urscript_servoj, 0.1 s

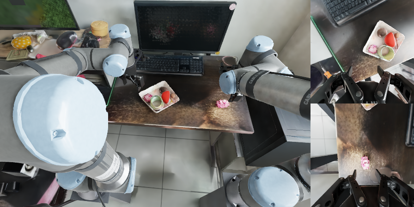R joints -69 -89 -127 -53 91 -70, 435 -294 105, 2 2 -100, 100 1 2, 66. L joints -87 -89 -121 -61 90 28, 436 204 138, 0 0 -100, -43 -90 0, 84. Camera -102 11 790, 56 8 -83, 9 -100 -4
servoj([-1.2079, -1.5471, -2.2131, -0.9246, 1.5823, -1.2276]) # right
rq_move(64) # right
servoj([-1.5265, -1.5458, -2.1098, -1.0581, 1.5698, 0.4858]) # left
rq_move(10) # left

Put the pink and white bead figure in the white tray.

servoj([-1.1803, -1.6362, -2.2232, -0.8573, 1.5664, -1.3101]) # right
rq_move(68) # right
servoj([-1.2921, -1.4393, -2.1629, -1.1115, 1.5703, 0.7203]) # left
